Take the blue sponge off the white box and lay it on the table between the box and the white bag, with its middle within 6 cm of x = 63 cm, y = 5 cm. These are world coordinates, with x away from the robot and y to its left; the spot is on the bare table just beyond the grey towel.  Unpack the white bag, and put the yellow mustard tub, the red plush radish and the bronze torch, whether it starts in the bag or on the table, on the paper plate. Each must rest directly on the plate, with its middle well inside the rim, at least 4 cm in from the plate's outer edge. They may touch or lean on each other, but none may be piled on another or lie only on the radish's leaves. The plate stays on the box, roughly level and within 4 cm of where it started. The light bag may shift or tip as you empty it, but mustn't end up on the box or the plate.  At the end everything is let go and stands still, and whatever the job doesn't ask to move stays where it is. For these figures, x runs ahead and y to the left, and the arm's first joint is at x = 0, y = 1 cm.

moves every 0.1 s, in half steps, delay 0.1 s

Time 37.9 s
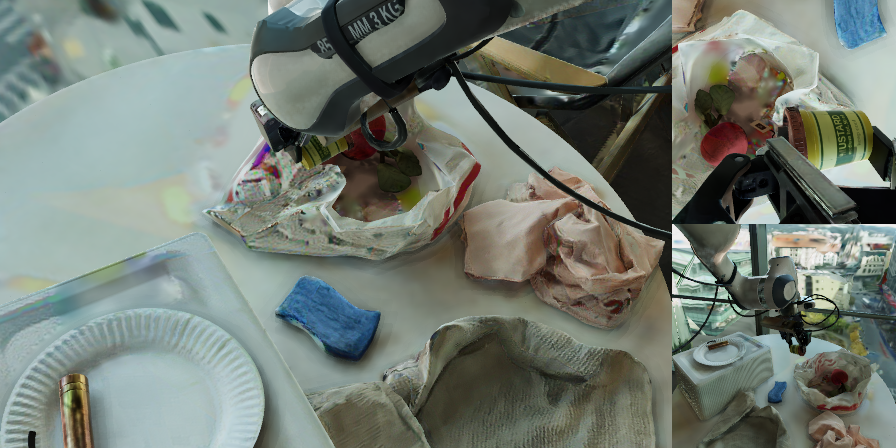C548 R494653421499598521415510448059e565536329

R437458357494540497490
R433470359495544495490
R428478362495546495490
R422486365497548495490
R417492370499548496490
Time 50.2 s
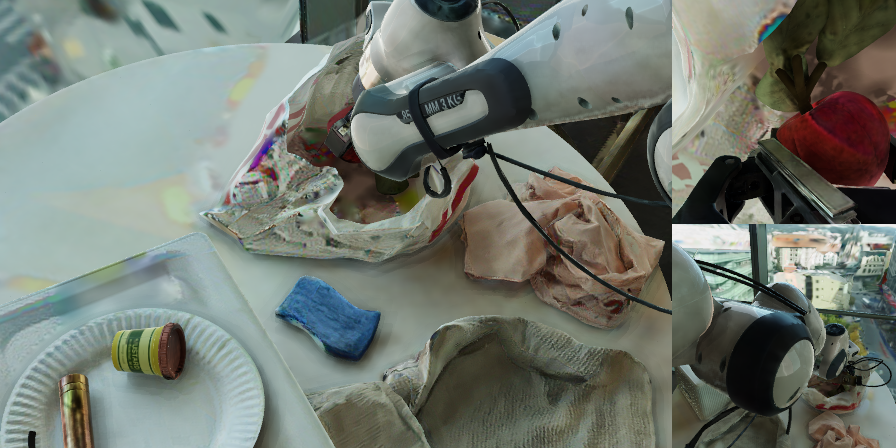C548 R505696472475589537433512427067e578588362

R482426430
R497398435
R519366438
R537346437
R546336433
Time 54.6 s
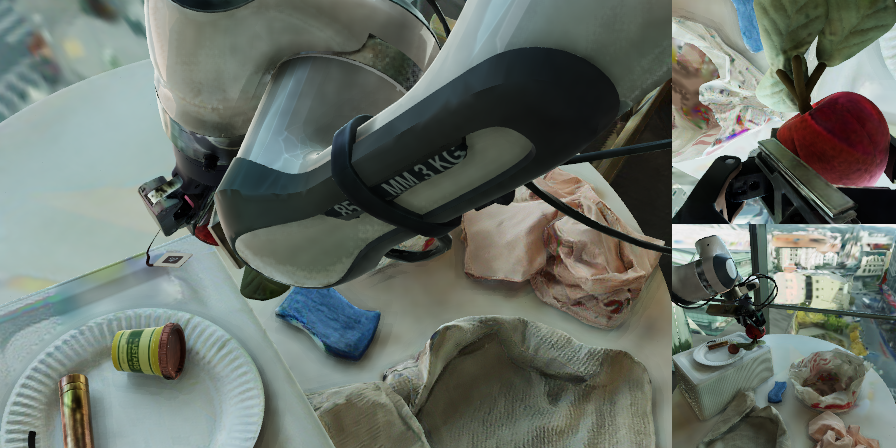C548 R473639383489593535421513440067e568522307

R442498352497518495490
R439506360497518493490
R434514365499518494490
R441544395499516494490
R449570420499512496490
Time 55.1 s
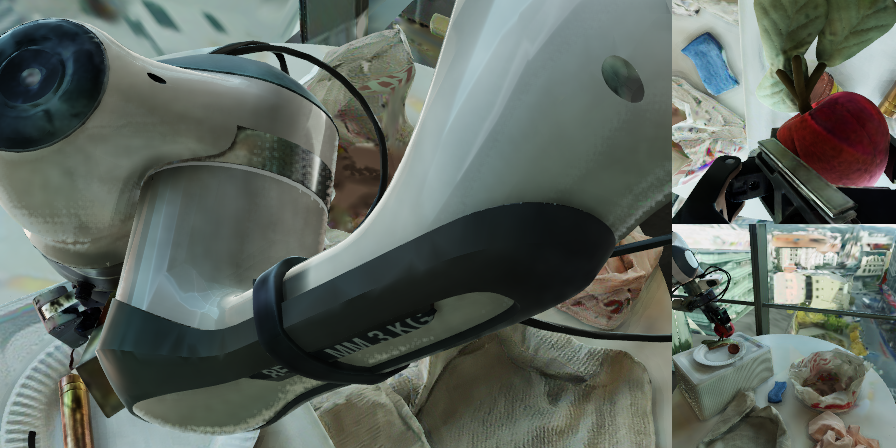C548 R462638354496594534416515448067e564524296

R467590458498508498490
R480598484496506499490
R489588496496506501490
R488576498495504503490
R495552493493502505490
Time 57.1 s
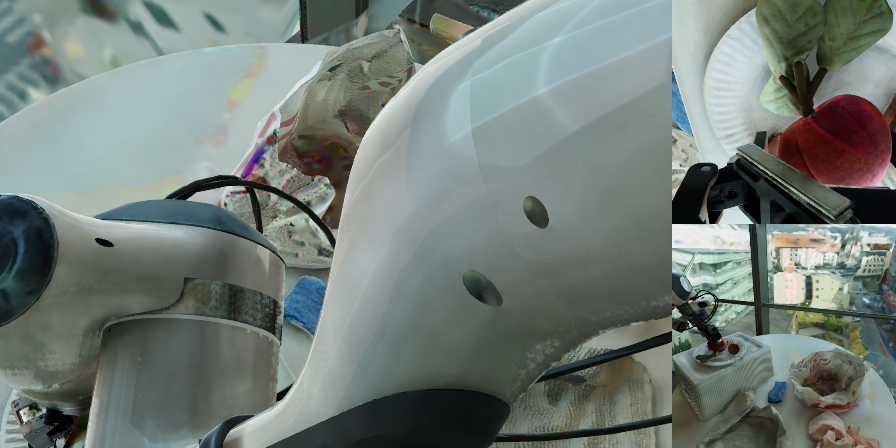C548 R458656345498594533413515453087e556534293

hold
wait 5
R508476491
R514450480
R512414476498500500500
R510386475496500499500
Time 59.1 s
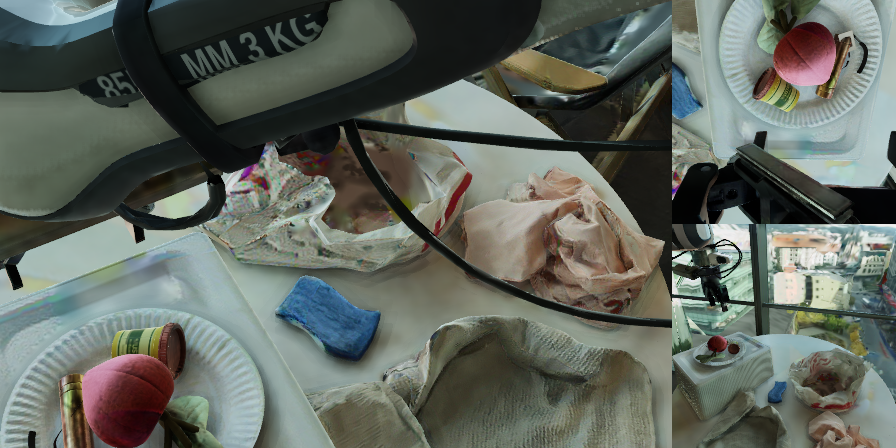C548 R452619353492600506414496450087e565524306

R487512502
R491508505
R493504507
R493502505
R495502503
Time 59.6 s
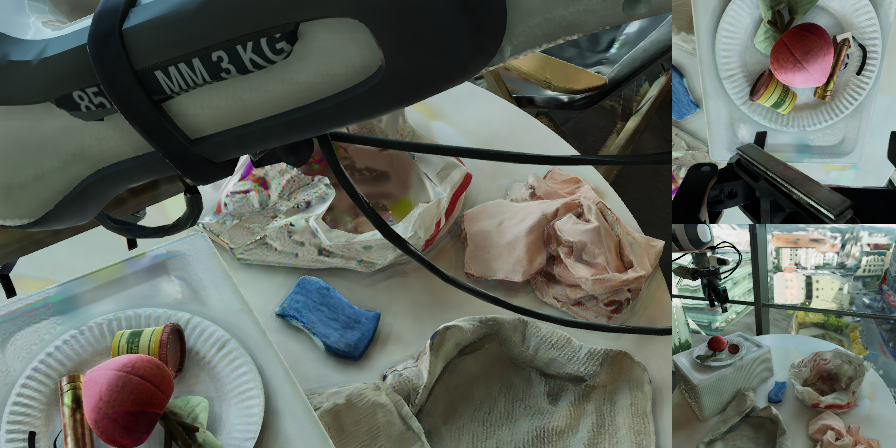C548 R451621352494600506414498449087e563526306

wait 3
R502498498
R502498498
R502498498
R502498498
R504498499
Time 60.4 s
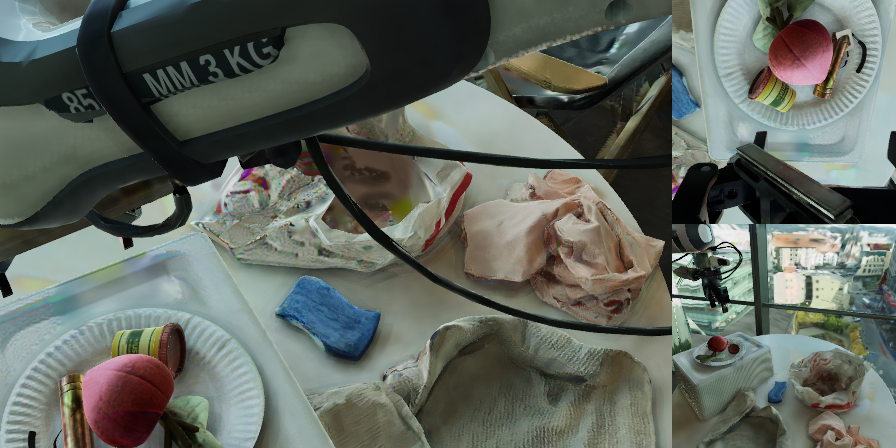C548 R450621353494600506414498450087e562527306

R504498499
R504498499
R504498499
R504498499
R504498499
R504498499
R504498499
R504500499
R504500499
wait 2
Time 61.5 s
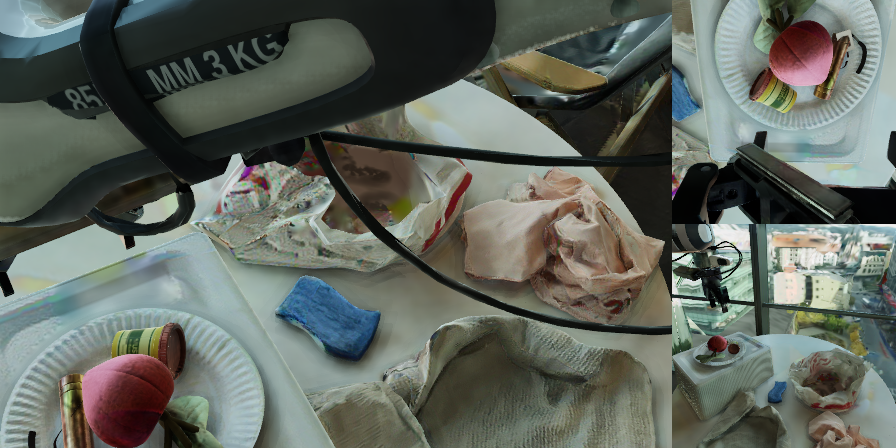C548 R450621353494600505413498450087e563527306

done
